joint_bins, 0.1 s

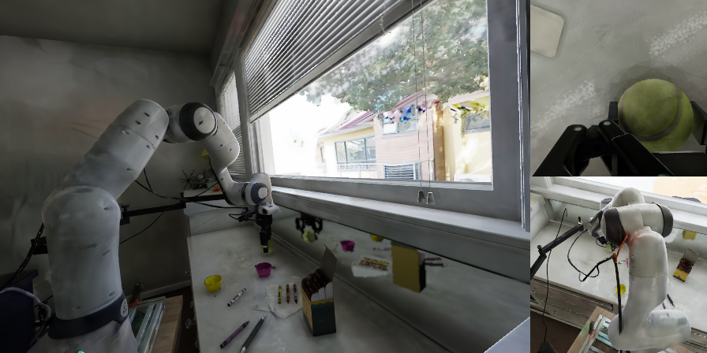R joints 33 37 7 -106 -8 142 72, 491 411 28, 0 -1 -100, 44 90 -1, 64. Camera 267 -531 415, 25 97 -6, 96 -26 -9

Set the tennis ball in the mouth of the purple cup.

127 124 129 126 128 126 123 69
